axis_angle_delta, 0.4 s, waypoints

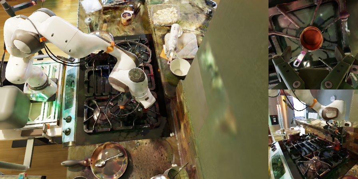R 627 -238 108, 8 -1 -100, -20 -98 -1, 88. Camera 568 -634 1110, 2 45 -89, 100 -8 -1

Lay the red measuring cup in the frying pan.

position: 1.0 -0.1 -0.1; rotation: 0.06 -0.33 0.94 2.1; gripper: 8.8
